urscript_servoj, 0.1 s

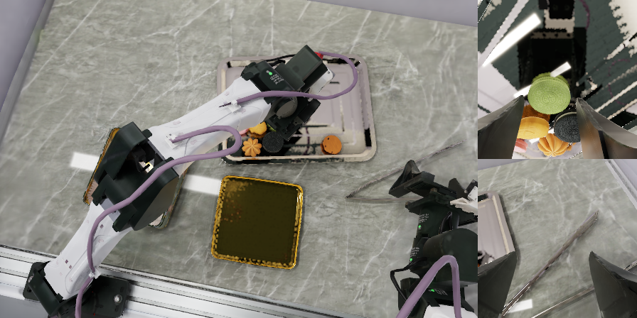R joints 2 76 11 55 14 8, 340 -322 118, 97 -18 -18, -20 -98 -9, 83. L joints -38 145 125 -49 -1 -3, 430 -23 18, 29 -20 -94, -57 -82 0, 61. Camera 146 4 767, 23 5 -97, 20 -98 -1
servoj([0.0348, 1.3271, 0.1868, 0.9554, 0.2450, 0.1321]) # right
rq_move(0) # right
servoj([-0.6625, 2.5330, 2.1753, -0.8631, -0.0223, -0.0506]) # left
rq_move(68) # left

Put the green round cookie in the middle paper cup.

servoj([-0.6615, 2.5361, 2.1664, -0.8388, -0.0181, -0.0512]) # left
rq_move(69) # left
